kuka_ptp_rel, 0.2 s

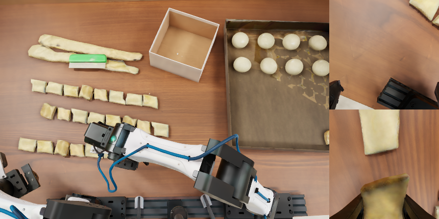R joints 68 122 93 -59 1 -10, 159 132 56, 1 3 -100, 97 -23 1, 37. L joints 77 66 49 -66 8 46, 67 433 128, 17 8 -98, 50 -87 1, 94. Camera 38 27 919, 29 0 -96, -2 -100 -1

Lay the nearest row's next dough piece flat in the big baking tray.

R: PTP_REL {A1 -2.32, A2 -4.04, A3 -5.23, A4 0.93, A5 -0.07, A6 -0.96}
R: GRIP(36.4)
